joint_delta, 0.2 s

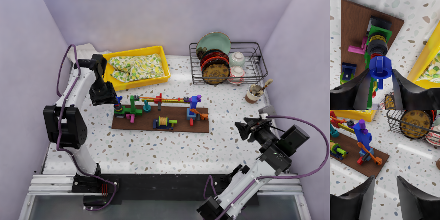R joints -50 31 43 -53 -71 -41, 194 -294 245, 88 42 -22, 44 -90 1, 35. L joints -5 105 93 -77 1 -112, 356 239 144, 3 -3 -100, 95 30 2, 35. Camera -159 8 966, 49 -1 -87, 0 -100 1

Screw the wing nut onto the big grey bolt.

R500500500500500500501 L499506501489501503485
